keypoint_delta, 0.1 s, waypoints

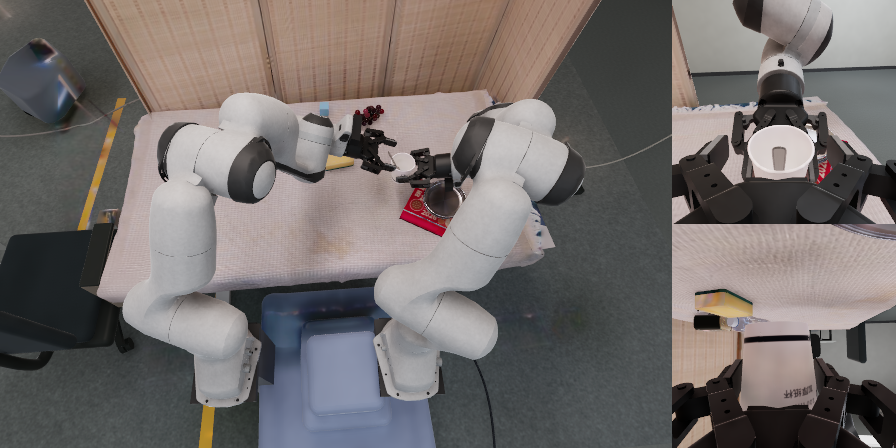R 204 987 705, -95 30 10, -10 0 -99, 61. L 173 920 710, 96 27 -10, -10 0 -100, 85. Camera 1116, 0 89 46, 100 0 0

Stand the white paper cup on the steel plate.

R510498495500502494502502503 L449475499499500495499500504
